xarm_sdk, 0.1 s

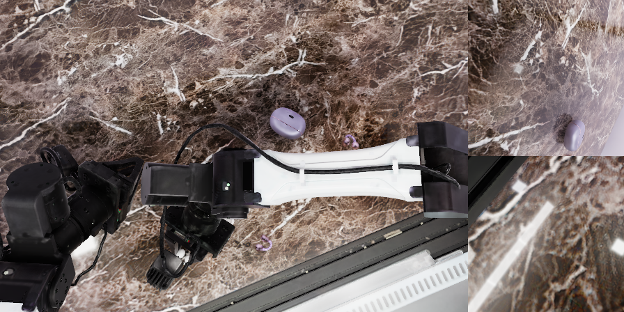R 131 177 21, -41 52 -75, 81 58 -4, 26. L 280 192 101, 43 -64 -64, 46 -46 76, 15. Camera 124 88 753, 17 -7 -98, -38 -93 0
right.set_servo_cartesian([130.9, 177.5, 20.8, -176.8, -41.2, 123.4])
right.set_gripper_position(231)
left.set_servo_cartesian([280.3, 191.5, 101.4, 130.1, 5.8, 38.6])
left.set_gripper_position(134)

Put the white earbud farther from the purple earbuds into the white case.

right.set_servo_cartesian([157.0, 165.5, 70.0, -184.3, -53.4, 129.3])
right.set_gripper_position(194)
left.set_servo_cartesian([278.6, 184.1, 110.0, 126.5, 3.8, 37.6])
left.set_gripper_position(210)
